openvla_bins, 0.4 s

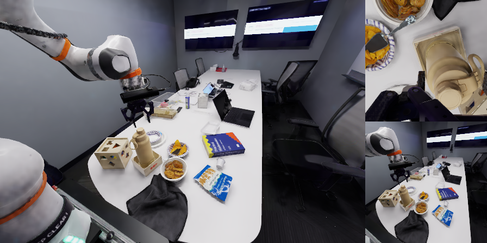R -193 10 603, 8 87 49, -85 32 -43, 64. Camera 641, -5 -85 -52

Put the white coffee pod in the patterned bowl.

175 128 127 131 149 142 187
